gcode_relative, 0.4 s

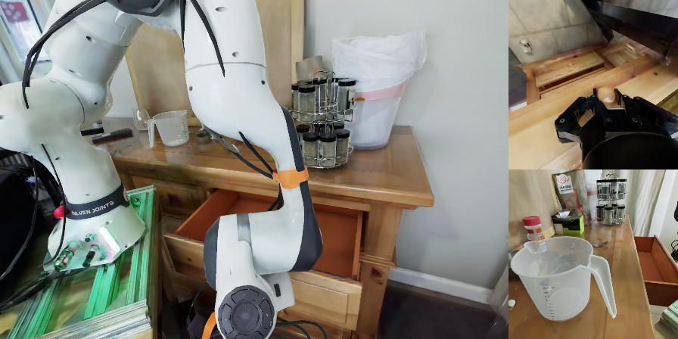R 279 -171 -189, 11 69 -71, -64 60 48, 43. Camera 217 -590 350, 25 85 -46, 94 -32 -10

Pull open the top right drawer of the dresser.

G91 G1 X-0.5 Y-0.6 Z0.0 A0.0 B0.0 C0.0 S26.4
